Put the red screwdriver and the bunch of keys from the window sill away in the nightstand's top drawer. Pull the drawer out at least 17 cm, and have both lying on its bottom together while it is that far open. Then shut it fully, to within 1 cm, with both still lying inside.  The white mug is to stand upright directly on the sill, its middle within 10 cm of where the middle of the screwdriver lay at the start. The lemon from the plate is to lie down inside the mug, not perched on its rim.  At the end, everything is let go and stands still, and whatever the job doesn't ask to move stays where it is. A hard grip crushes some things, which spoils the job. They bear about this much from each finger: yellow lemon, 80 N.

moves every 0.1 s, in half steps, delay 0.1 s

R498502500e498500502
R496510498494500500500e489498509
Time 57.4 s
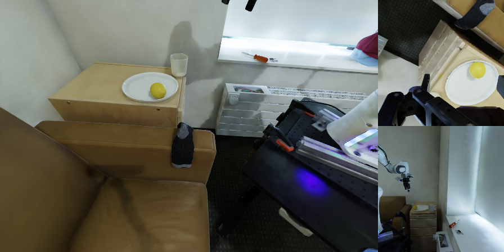C547 R530517369479598503416484449088e639417306

R492520496486498501500e479496519
R485532491478496501500e464492534
R478544493470494502500e449490547
R470552494462494504500e434490564
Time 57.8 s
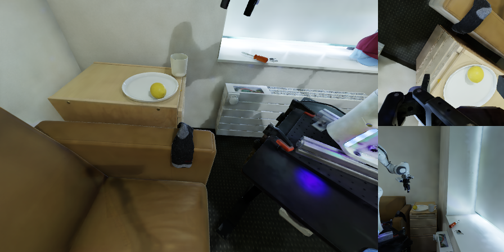C547 R529521366479598496416480450088e636416309

R460558496455494507500e419494577
R452564497449494509500e406498591
R444570501445496513500e396506602
R438576506443498519500e389516612
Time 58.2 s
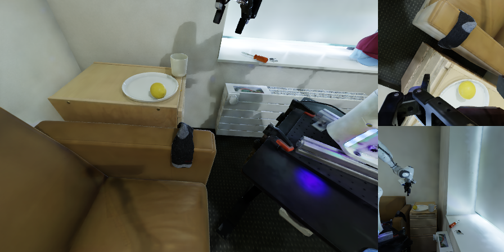C547 R524531364474593473418465455088e626416319

R429580514444500525500e385526621
R424586524446504531500e382540627
R418592533450508535500e382554629
R417596547454514539500e384568633
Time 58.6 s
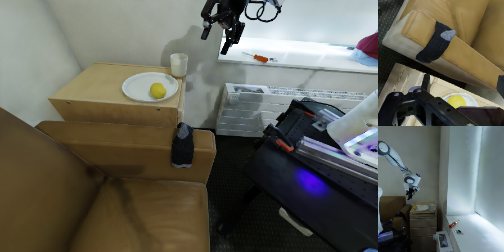C547 R515543365461578451423443470088e611420334

R416604563459520544500e388584634
R421612577465526546500e394598632
R428622594475530545500e402610628
R440632607483534543500e413622623
